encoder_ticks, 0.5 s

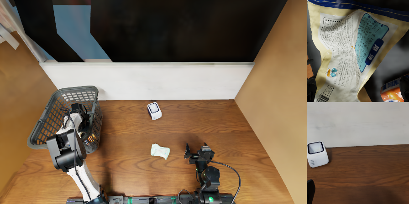R joints -1 0 1 -4 -1 1, 243 -251 193, 100 -1 -6, -1 -100 -1, 98. L joints 23 118 92 -48 -17 28, 393 477 102, 12 38 -92, -2 -92 -38, 83. Camera -40 -1 871, 67 -2 -74, -2 -100 1
2033,2049,2055,2005,2039,2060,98,2313,3389,3092,1497,1856,2370,83

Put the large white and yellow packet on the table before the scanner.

2033,2049,2055,2005,2039,2060,98,2334,3462,3087,1575,1826,2356,84
